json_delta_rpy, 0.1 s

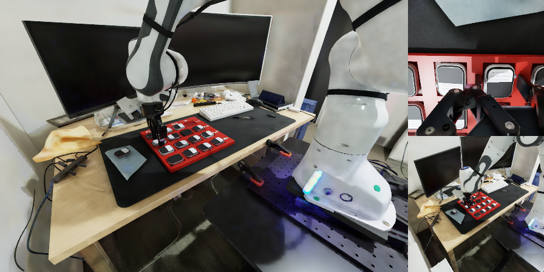R 505 232 26, 0 0 -100, 99 -12 0, 56. Camera -3 475 368, 61 -60 -52, -70 -72 1

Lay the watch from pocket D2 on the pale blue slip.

{"arm": {"grip": 0.61}}
